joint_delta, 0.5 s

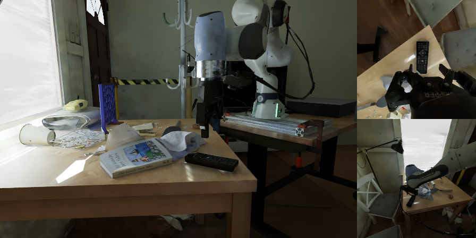R joints 25 47 -8 -79 7 125 85, 686 250 102, -1 2 -100, 93 38 -1, 88. Camera 1162 720 278, -59 -79 -19, -80 60 -1

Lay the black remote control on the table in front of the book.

R510492490484496509502501
